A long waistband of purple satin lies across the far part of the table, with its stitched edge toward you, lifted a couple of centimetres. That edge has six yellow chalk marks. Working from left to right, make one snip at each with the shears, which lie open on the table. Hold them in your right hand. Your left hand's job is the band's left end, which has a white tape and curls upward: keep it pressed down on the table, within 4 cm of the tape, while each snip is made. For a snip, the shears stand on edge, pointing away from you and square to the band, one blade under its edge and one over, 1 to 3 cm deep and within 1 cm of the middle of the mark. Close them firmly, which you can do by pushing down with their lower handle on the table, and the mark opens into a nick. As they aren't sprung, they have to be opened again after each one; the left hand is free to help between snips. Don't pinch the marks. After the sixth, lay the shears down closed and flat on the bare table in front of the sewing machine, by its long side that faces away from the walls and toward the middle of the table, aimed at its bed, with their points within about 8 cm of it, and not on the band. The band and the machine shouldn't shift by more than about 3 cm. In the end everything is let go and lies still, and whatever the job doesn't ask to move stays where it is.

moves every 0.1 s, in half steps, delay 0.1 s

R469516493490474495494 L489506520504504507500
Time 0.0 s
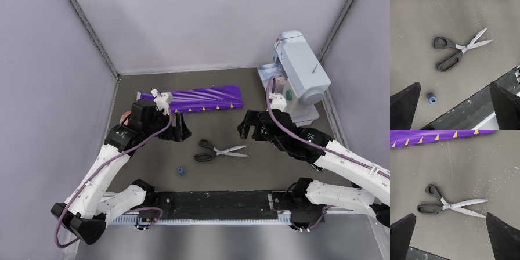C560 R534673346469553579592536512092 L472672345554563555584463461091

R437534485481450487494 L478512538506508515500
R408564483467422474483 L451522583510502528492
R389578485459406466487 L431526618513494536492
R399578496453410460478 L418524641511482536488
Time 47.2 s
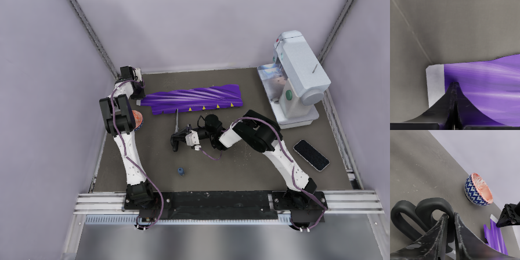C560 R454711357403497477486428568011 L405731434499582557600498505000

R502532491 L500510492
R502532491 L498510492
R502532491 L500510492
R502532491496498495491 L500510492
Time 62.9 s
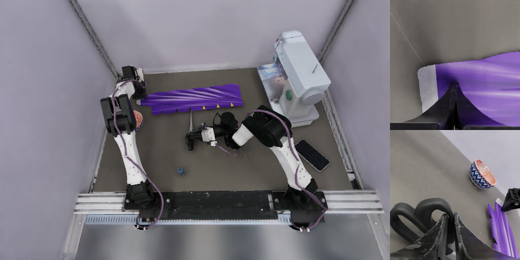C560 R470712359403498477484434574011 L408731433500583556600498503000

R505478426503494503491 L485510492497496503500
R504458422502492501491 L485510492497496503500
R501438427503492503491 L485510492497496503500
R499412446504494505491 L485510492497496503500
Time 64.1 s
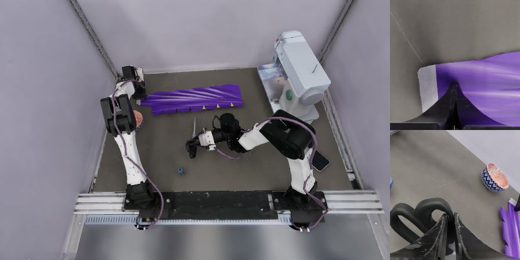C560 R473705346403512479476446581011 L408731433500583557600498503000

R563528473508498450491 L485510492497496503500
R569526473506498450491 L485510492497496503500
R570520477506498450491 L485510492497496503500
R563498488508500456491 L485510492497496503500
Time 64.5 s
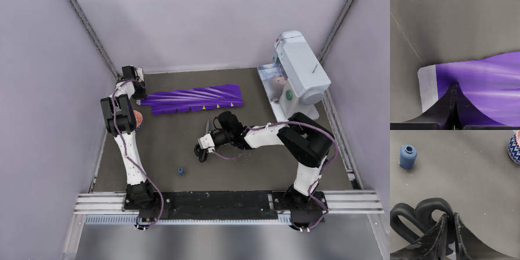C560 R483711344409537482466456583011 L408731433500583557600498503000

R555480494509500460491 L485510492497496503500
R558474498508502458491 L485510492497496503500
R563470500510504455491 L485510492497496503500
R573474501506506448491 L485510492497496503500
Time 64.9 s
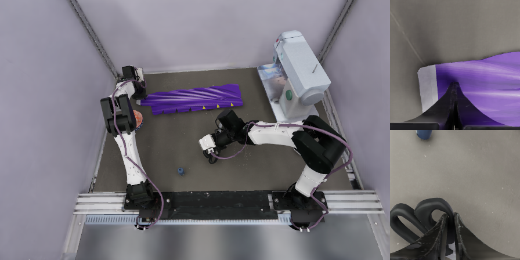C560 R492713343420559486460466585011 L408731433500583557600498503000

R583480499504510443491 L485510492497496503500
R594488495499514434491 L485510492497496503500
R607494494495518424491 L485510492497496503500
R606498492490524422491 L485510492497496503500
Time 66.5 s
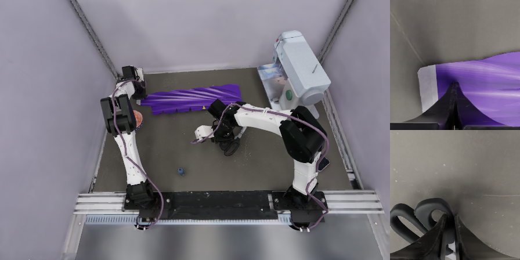C560 R510720354466594496474495596011 L408731433500582557600498503000

R495504491497494503491 L485510492497496503500
R497500497 L485510492497496503500
L485510492497496503500
L485510492497496503500
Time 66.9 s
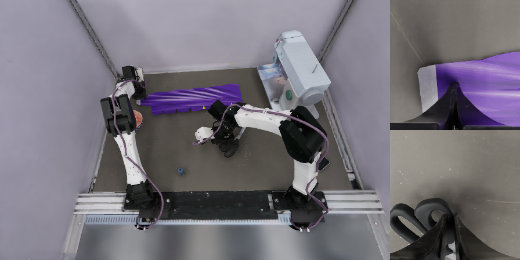C560 R510721353465593493471496596011 L408731433500582557600498503000

L487510491497496503500
L485510492497496503500
R500512500498500499491 L485510492497496503500
R500522500495500497491 L485510492497496503500
R500532500493500496491 L485510492497496503500
R500536500492500494491 L485510492497496503500
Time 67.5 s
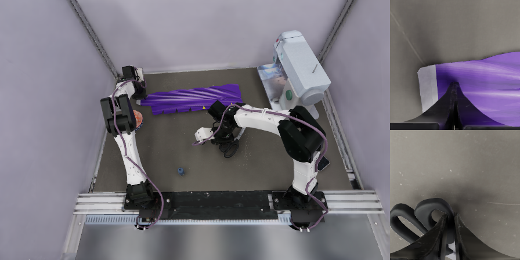C560 R510723352465593491470498595011 L408731433500582557600498503000

R501530502494500495491 L485510492497496503500
R497520505495500497491 L485510492497496503500
R496514507498502499491 L487510491497496503500
R494512508498502499491 L485510492497496503500
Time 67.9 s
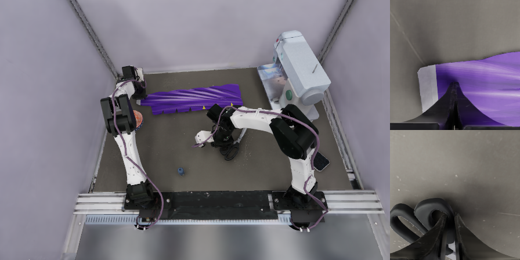C560 R510729351469594487470503595011 L408731433500582557600498503000

R492506509 L485510492497496503500
R492502509 L485510492497496503500
R494500508500502500514 L485510492497496503500
R494500508500502500513 L485510492497496503500
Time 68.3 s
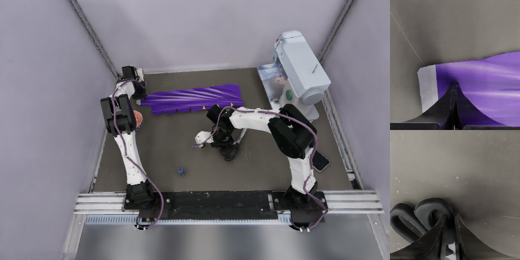C560 R510730351469594486470504595011 L408731433500582557600498503000

R495500510500502500512 L485510492497496503500
R495498510 L485510492497496503500
R494496508 L485510492497496503500
R497498503 L485510492497496503500
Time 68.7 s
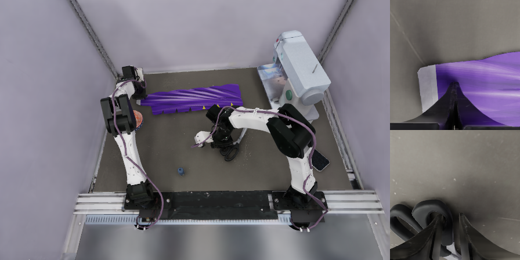C560 R510730352469594486470504595023 L408731433500582557600498503000

R531496491497500476500 L485510492497496503500
R563496481496500451500 L485510492497496503500
R575492480497496434500 L485510492497496503500
R581490476499494425500 L485510492497496503500
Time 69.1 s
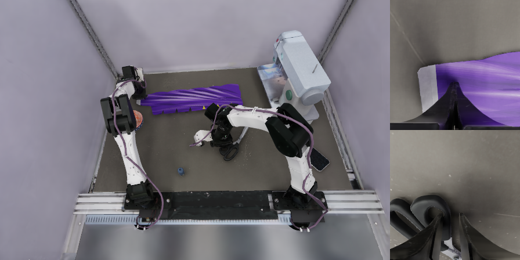C560 R511729353476596487470505595023 L408731433500582557600498503000

R566490476499492427500 L485510492497496503500
R556488479501492433500 L485510492497496503500
R535494485501494448500 L485510492497496503500
R518498491503494462500 L485510492497496503500
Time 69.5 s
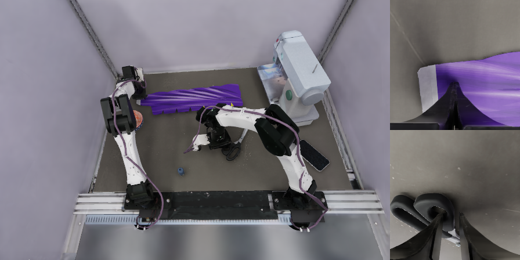C560 R514729352501599488468512594023 L408731433500582557600498503000

R491506496502496487500 L485510492497496503500
R466512499500498508500 L485510492497496503500
R474506497501500510500 L487510491497496503500
R476506497500500508500 L487510491497496503500
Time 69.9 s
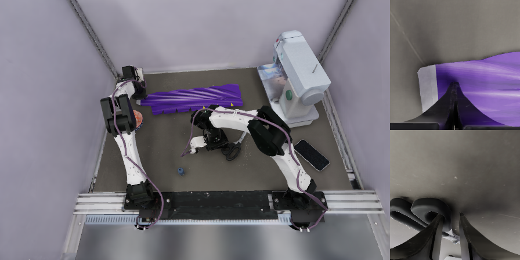C560 R512730353508599489467513593023 L408731433500582557600498503000

R482504495500500506500 L485510492497496503500
R486504494 L485510492497496503500
R488504493 L485510492497496503500
R490504493 L485510492497496503500
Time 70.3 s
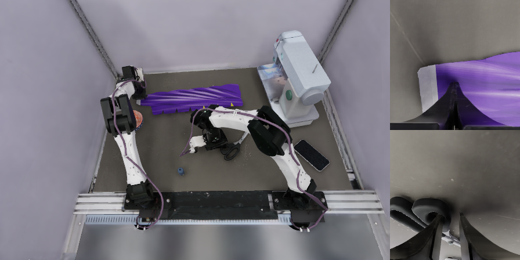C560 R511730353506599489467512593023 L408731433500582557600498503000

R490504493 L485510492497496503500
R493504492 L485510492495496504500
R496504493 L485510492497496503500
R498504494 L485510492497496503500
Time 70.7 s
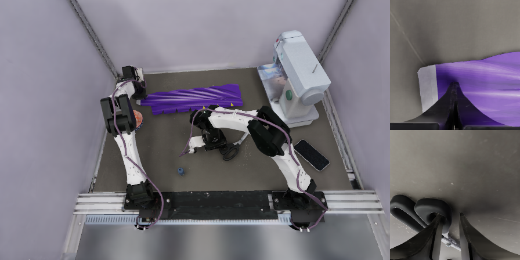C560 R510730353505599489466512593023 L408731433500582557600498503000

R499504496 L487510491497496503500
R499502498498510501500 L485510492497496503500
R500500500498520501500 L485510492497496503500
R500500500498518501478 L487510491495496504500
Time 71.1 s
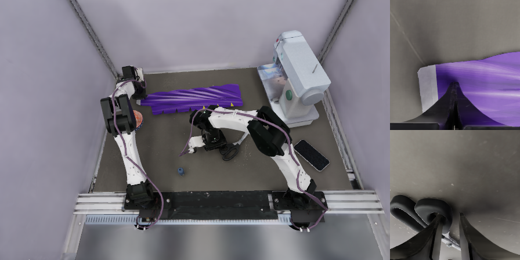C560 R510730353505599489468512594023 L408731433500582557600498503000

R501502502498514501478 L485510492497496503500
R504502505500508500487 L485510492497496503500
R506502507499504498491 L485510492497496503500
R506502507499502498491 L485510492497496503500
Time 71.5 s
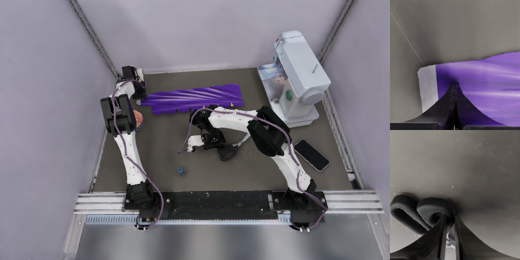C560 R509730352503599488473512596011 L408731433500582557600498503000

R506502507499502498491 L485510492497496503500
R506502507 L485510492497496503500
R506502507 L485510492497496503500
R506488507502500501491 L485510492495496504500
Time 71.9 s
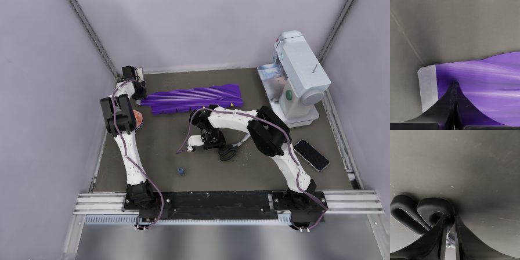C560 R509730352504599488474513596011 L408731433500582557600498503000

R506476505506500505491 L485510492497496503500
R503462503508500506491 L487510491497496503500
R503450503509500510491 L487510491497496503500
R503450503509500510491 L485510492497496503500
R507452504510500507491 L485510492495496504500
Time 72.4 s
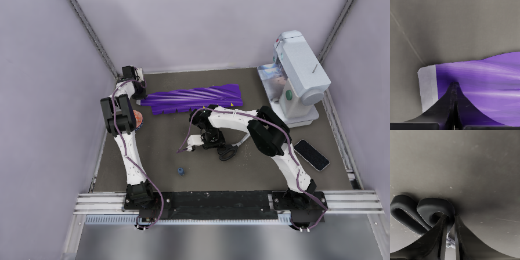C560 R508730352501599488474511596011 L408731433500582557600498503000

R513456500507500502491 L485510492495496504500
R518460499506500500491 L487510491497496503500
R520460498 L487510491497496503500
R520460498506500498491 L485510492497496503500
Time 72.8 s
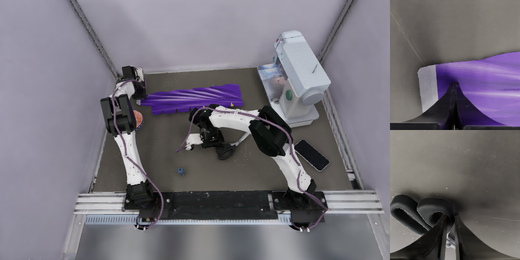C560 R507729353498599490474509596011 L408731433500582557600498503000

R516462499 L485510492495496504500
R515468500 L485510492495496504500
R514480498 L485510492497496503500
R515496495500498494491 L485510492497496503500
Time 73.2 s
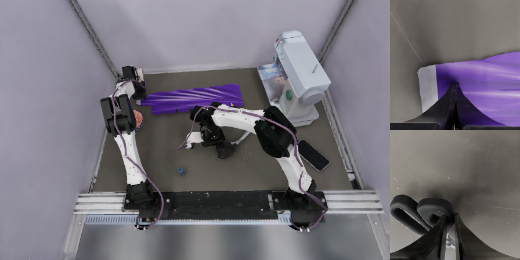C560 R507724353495600492473506596011 L408731433500582557600498503000

R512504499500498492491 L485510492497496503500
R508506500 L485510492495496504500
R502504501 L487510491495496504500
R499506502 L485510492495496504500
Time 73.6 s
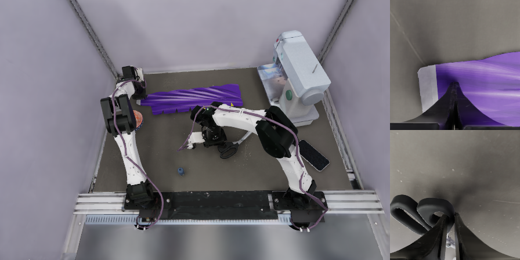C560 R509723352499600492474507596011 L408731433500582557600498503000

R497506503 L487510491497496503500
R497506503 L485510492497496503500
R497506503 L485510492495496504500
R496506501 L487510491495496504500
R496506501 L487510491495496504500
R496506501 L485510492497496503500
R497506503 L485510492497496503500
R497504503 L485510492495496504500
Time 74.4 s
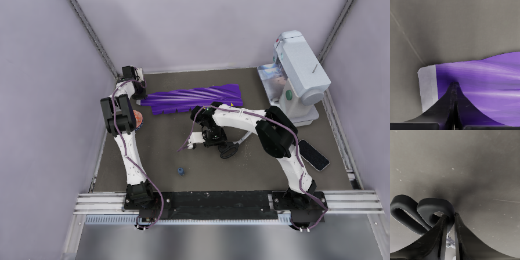C560 R510723352499600492474507596011 L408731433500582557600498503000

R497502503 L485510492495496504500
R495498504 L487510491495496504500
R495496504 L485510492497496503500
R495496504 L485510492497496503500
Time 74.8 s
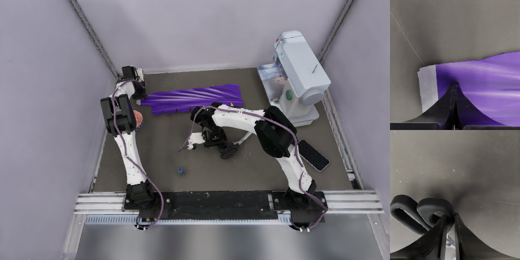C560 R510724352500600492474508596011 L408731433500582557600498503000

R478474519515488516491 L485510492495496504500
R462452534528474531491 L485510492495496504500
R432398545549452561491 L485510492495496504500
R411344551566438583491 L487510491497496503500
R401308533569432599491 L487492491499496504500
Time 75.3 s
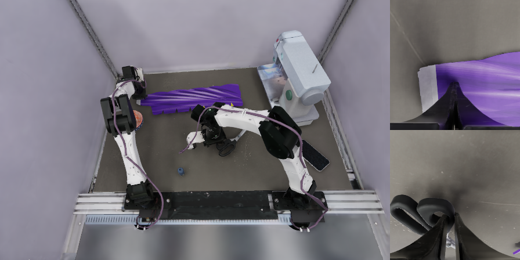C560 R506720356488599501462495593011 L408731433500582557600498503000

R394296516565432608491 L489472491501496504500
R398314492554432613491 L491430492510498505500
R406332478548430613491 L495390491517498508500
R418350470539432612491 L528346483527496492500
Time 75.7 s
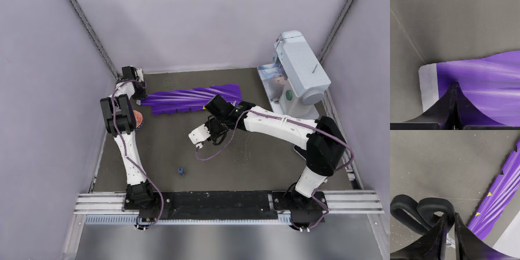C560 R497694356444581516450452572011 L407731432499583556600498504000

R431350470538436614491 L563304488541496477500
R446366472533444605491 L610312470542494452500
R460380470529450598491 L646336457540496432500
R473396471525458586491 L674372439533498413500
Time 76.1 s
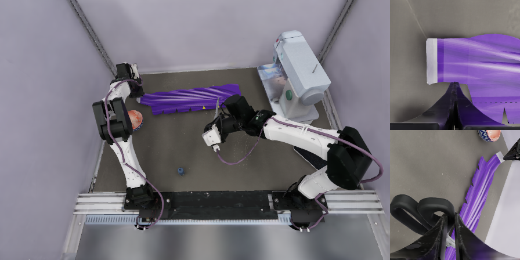C560 R493685353414551506461429559011 L412713425502577564599489510000

R481408472521462577491 L687396426526502403500
R488416474516468570491 L679402414518502397500
R491418478515472566491 L669392409513504394500
R494428479516474560491 L659386401509508395500
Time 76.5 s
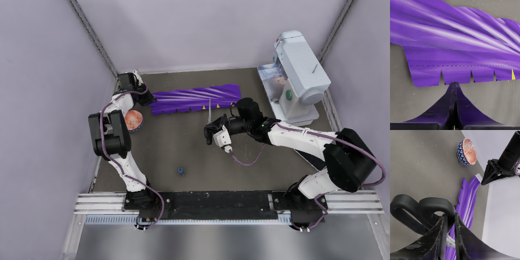C560 R493683352404528497476420555011 L435706409528568567585450515000

R496442480513476552491 L654386394504512394500
R496454480512478547491 L647398384496520401500
R500456479513480544491 L642410379487526406500
R500462479512482542491 L628436381488532431500
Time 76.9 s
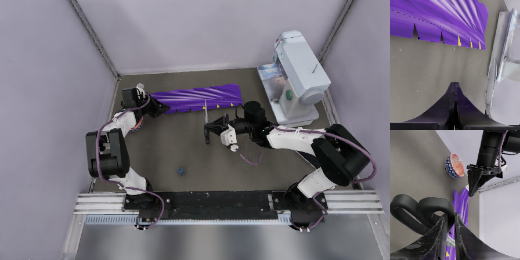C560 R493683352401511493487419557011 L454698390555553565554418521000

R505466480512484540491 L617462380493534454500
R502518485501492516491 L613476381499540475500
R500568492492500494491 L614482383504544486500
R501554489495500491491 L609498389508550500500
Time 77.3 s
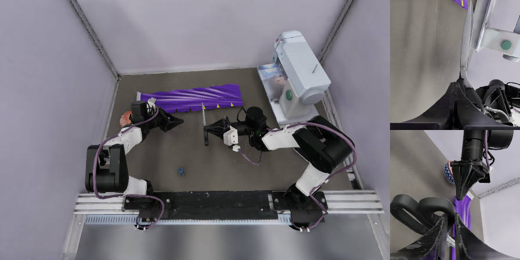C560 R492688352401502490492421561011 L471698371572546551539411525000

R502532491 L603520389511554509500
R504504491507500502491 L581534407506546513500
R501486489512498507491 L559544424502538514500
R501484489512496507491 L531528457503522510500
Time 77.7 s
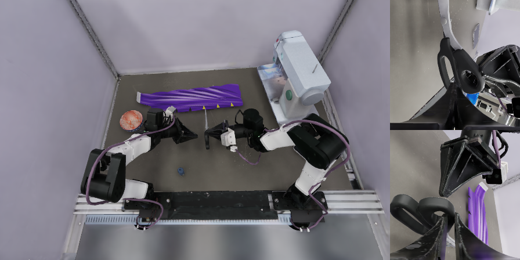C560 R493695353401508492488426566011 L486703354581548532546413515000

R500484487512496507491 L515514481504514507500
R500482487510496507491 L508502491505508503500
R499478490510496507491 L508494498506508500500
R496474493511496509491 L510492497506506500500
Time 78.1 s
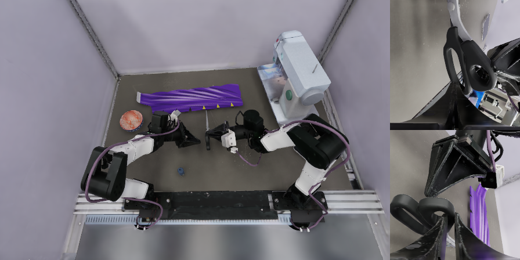C560 R494697352401509492488426566011 L487706350581552528550414514000

R495472497511496509491 L510492497506506500500
R497476497509496508491 L510490497506506500500
R499484496506498505491 L506490500504504499500
R499490496 L503490503
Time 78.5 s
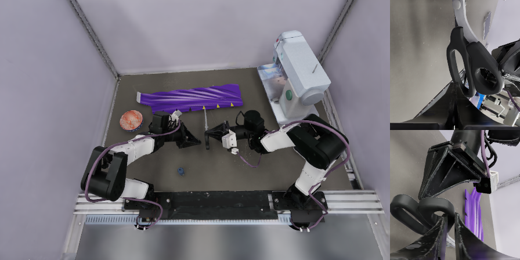C560 R493694352401506491490423563011 L488707349581552527551415512000

R499496498 L503490503
L503490503
R502504499 L504490505
R502506499 L503490503
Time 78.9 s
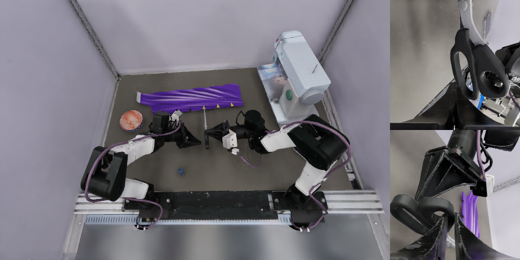C560 R493693351401505491490422561011 L488707349581552526551415512000

R502506499 L503490503
R501504502 L502494501
L500496500
hold
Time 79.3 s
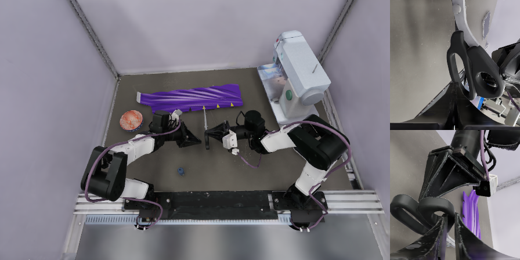C560 R493693351401505491490422562011 L488706350581551527551414511000

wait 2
L517500501
L535502504
L550504508
L555506517
L536516523502492499500
L519520522504490499500
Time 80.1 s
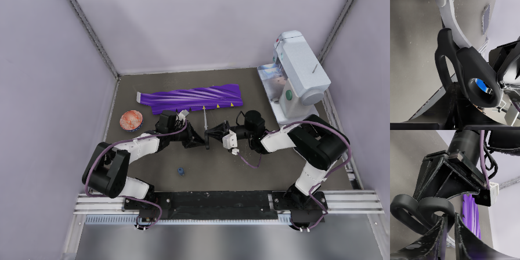C560 R493693351401505491490422562011 L495706348582552522551415510000

L509526524508490498500
R497498497 L506538521508492498500
R496498495 L504552520508494498500
R496496493 L502560520506494500500
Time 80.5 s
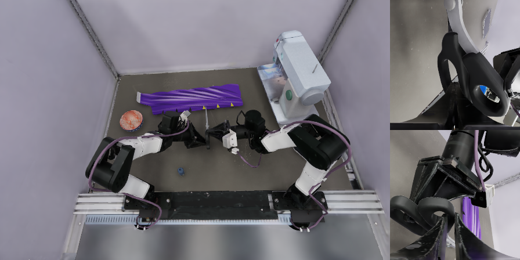C560 R494694352400506493491422562011 L497709349582552524550414512000

R496496493 L499560519506494500500
R496496495 L497554520506496500500
R496494495 L495540518506494500500
R496490495 L494528516507494502500
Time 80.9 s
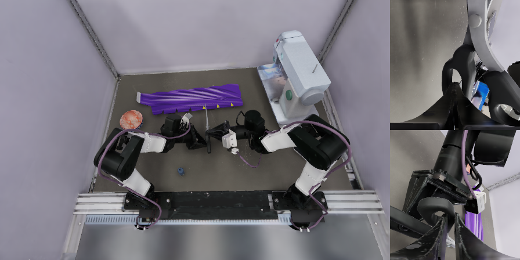C560 R494695352401507493490423563011 L498716350583551523550414511000

R496488493504496505491 L458504506505492503500
R494488493504496505491 L424486497505492503500
R496488495503496503491 L401494512512486513500
R502496506 L397510520517484524500
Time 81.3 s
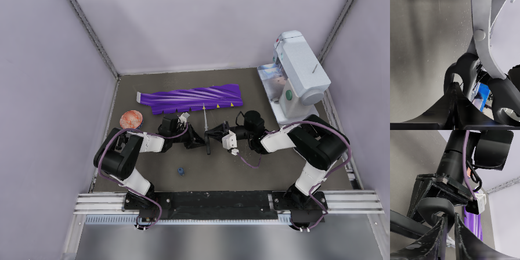C560 R492693350401506489489422562011 L493715353582550528549413510000

R506502515499506498491 L390534536521482542500
R507504517499508498491 L370550555523476558500
R505500517501506502491 L347548574525476572500
R503498518504504505491 L336538588529480583500
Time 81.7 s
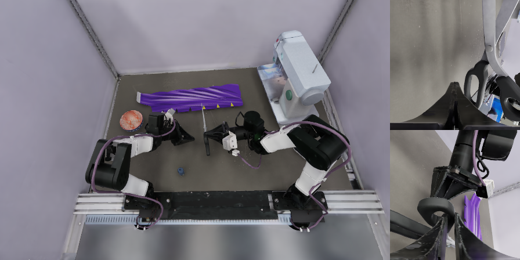C560 R492693349401505488488422561011 L477716360570557542561421506000

R501502518505504509491 L335532586520492590500
R499512519505502509491 L337538575511500595500
R499530517 L338542566498508599500
R501540516497500503491 L338544558488514600500
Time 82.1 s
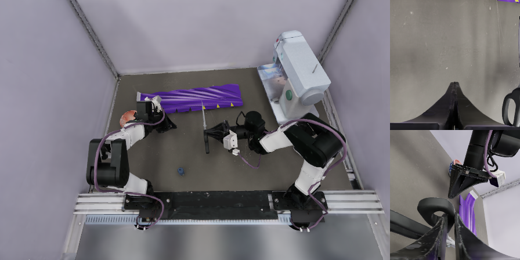C560 R492693351401502489492420559011 L455715377543571556585448500000

R501544516496500501491 L342534557479524600500
R501546516494502502491 L343522561477528600500
R500546515493502498491 L360514578481522583500
R502546514491502496491 L377508592486514565500
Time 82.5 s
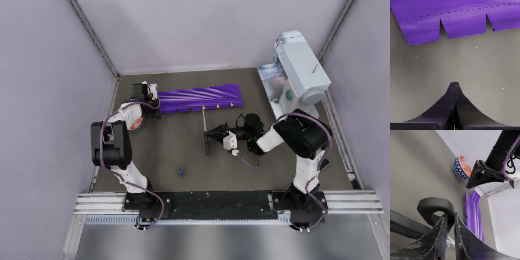C560 R492700353401501489492422562011 L436716392515584552599488490000

R503538510490502493491 L389508612493500542500
R503534510491502492491 L395506625502492527500
R502528506491502492491 L400506634512482511500
R501526504491502492491 L403506639520474498500
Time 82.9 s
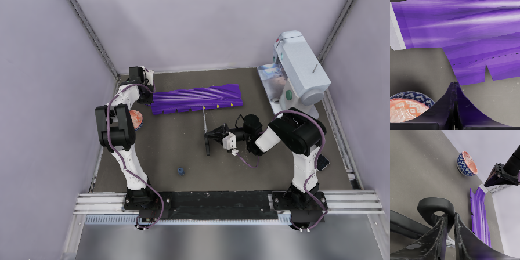C560 R492703354401502489492423564011 L422713414501584554599507488000

R503526503492502494491 L403516633522472491500
R503526503494502493491 L401522631524470489500
R503524503494502493491 L430548594515478487500
R503524503494502493491 L456570557505484488500
